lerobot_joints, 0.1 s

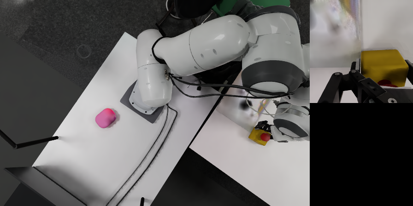R joints -51 40 -27 -112 13 144 99, 594 108 16, -1 -18 -98, 100 -6 0, 74. Camera 89 -130 954, -4 6 -100, 83 56 0
{"j1.pos": -50.8, "j2.pos": 40.4, "j3.pos": -26.6, "j4.pos": -111.7, "j5.pos": 13.3, "j6.pos": 143.9, "j7.pos": 99.1, "grip.pos": 84}

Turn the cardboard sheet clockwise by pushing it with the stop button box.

{"j1.pos": -50.8, "j2.pos": 40.4, "j3.pos": -26.6, "j4.pos": -111.7, "j5.pos": 13.3, "j6.pos": 143.9, "j7.pos": 99.1, "grip.pos": 89}
